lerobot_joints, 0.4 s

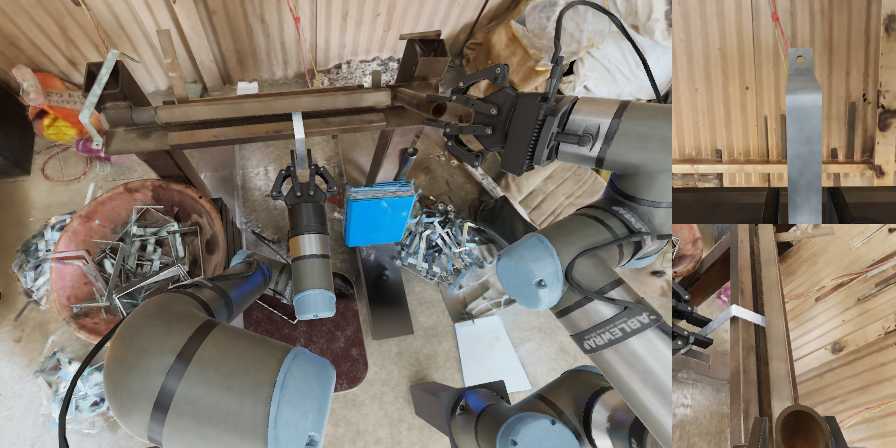R joints -74 -77 -115 -21 115 -73, 527 -197 885, 62 64 -47, 66 -10 74, 32. L joints -117 -131 -114 69 114 182, 596 2 682, 100 -3 5, 3 100 1, 29. Camera 228 23 1286, 33 -11 -94, -16 -99 6
{"right_j1.pos": -73.6, "right_j2.pos": -76.7, "right_j3.pos": -115.4, "right_j4.pos": -20.6, "right_j5.pos": 114.6, "right_j6.pos": -72.8, "right_grip.pos": 36, "left_j1.pos": -117.0, "left_j2.pos": -130.8, "left_j3.pos": -113.9, "left_j4.pos": 69.1, "left_j5.pos": 114.4, "left_j6.pos": 182.3, "left_grip.pos": 33}

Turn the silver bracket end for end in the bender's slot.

{"right_j1.pos": -73.3, "right_j2.pos": -76.2, "right_j3.pos": -116.9, "right_j4.pos": -19.1, "right_j5.pos": 114.6, "right_j6.pos": -73.2, "right_grip.pos": 36, "left_j1.pos": -117.1, "left_j2.pos": -129.4, "left_j3.pos": -114.7, "left_j4.pos": 66.9, "left_j5.pos": 114.6, "left_j6.pos": 181.4, "left_grip.pos": 33}
